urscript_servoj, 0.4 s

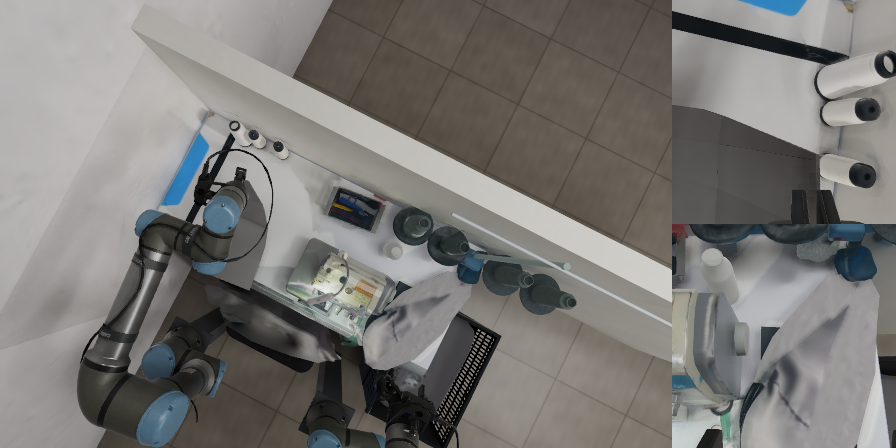R joints -74 -54 -112 -77 83 15, 374 -368 574, 48 -1 -88, -1 -100 1, 88. L joints -83 -99 -86 -66 102 267, 641 305 505, 30 28 -91, 93 15 35, 8. Camera 621 -26 1615, 4 2 -100, 46 -89 0
servoj([-1.2850, -0.9489, -1.9582, -1.3488, 1.4467, 0.2650]) # right
rq_move(0) # right
servoj([-1.4539, -1.7248, -1.4971, -1.1546, 1.7880, 4.6685]) # left
rq_move(230) # left

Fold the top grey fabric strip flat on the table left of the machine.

servoj([-1.4441, -1.8126, -1.4457, -1.1007, 1.7884, 4.6604]) # left
rq_move(255) # left
